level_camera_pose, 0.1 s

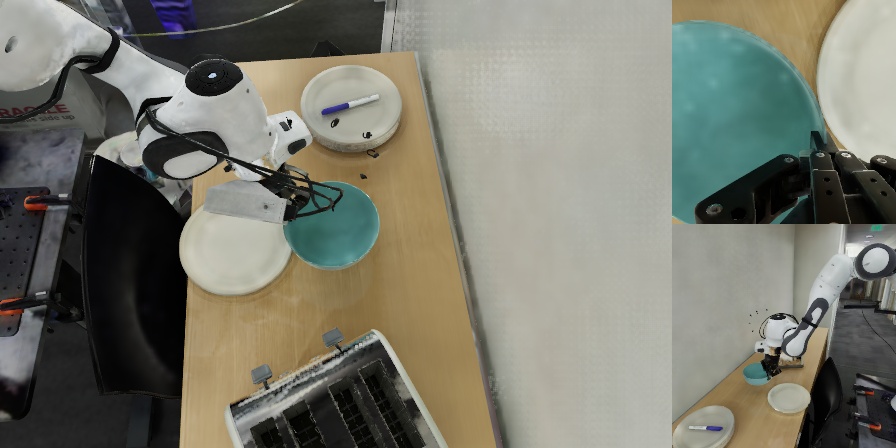R -90 815 435, 20 98 -5, -94 20 28, 3. Camera 926, 0 89 45, 100 0 0
R478704359520598495406520528003

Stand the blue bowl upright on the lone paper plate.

R477704358520598495406520527000
